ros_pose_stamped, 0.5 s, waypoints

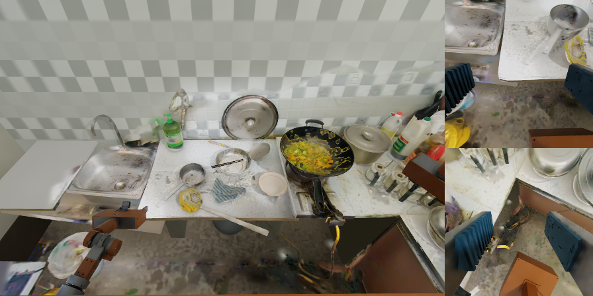R 452 -674 409, 18 -36 -92, -90 -44 -1, 51. L 520 374 203, 72 -1 -69, -2 -100 0, 88. Base. Camera 57 0 1017, 72 0 -70, 0 -100 0
right_pose: {position: {x: 0.4521, y: -0.6737, z: 0.4089}, orientation: {x: 0.830, y: -0.519, z: 0.175, w: 0.106}}
right_gripper: {position: 0.0511}
left_pose: {position: {x: 0.5199, y: 0.3737, z: 0.2033}, orientation: {x: 0.920, y: -0.010, z: 0.391, w: 0.004}}
left_gripper: {position: 0.0880}
base: {forward: 0.0000, left: 0.0000, turn_left: 0.000}

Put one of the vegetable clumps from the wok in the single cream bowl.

right_pose: {position: {x: 0.4521, y: -0.6734, z: 0.4088}, orientation: {x: 0.830, y: -0.519, z: 0.175, w: 0.106}}
right_gripper: {position: 0.0496}
left_pose: {position: {x: 0.5199, y: 0.3737, z: 0.2033}, orientation: {x: 0.920, y: -0.011, z: 0.391, w: 0.004}}
base: {forward: 0.0234, left: -0.0060, turn_left: 0.042}
